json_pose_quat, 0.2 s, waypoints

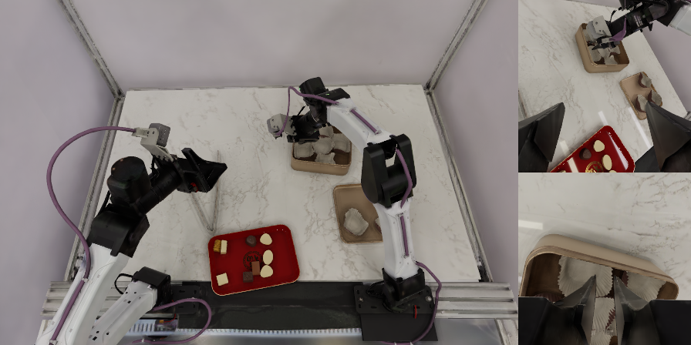R 472 -80 71, 14 47 -87, 94 20 26, 18. L 243 154 303, 79 -58 -20, -41 -74 53, 87. Camera -160 11 969, 49 3 -87, 1 -100 -3
{"right": {"position": [0.472, -0.080, 0.071], "rotation": [0.087, -0.585, -0.771, -0.236], "gripper": 0.018}, "left": {"position": [0.243, 0.154, 0.303], "rotation": [0.358, 0.775, -0.027, 0.520], "gripper": 0.087}}

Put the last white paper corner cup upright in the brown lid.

{"right": {"position": [0.494, -0.093, 0.074], "rotation": [0.070, -0.589, -0.767, -0.243], "gripper": 0.019}, "left": {"rotation": [0.358, 0.775, -0.027, 0.521]}}
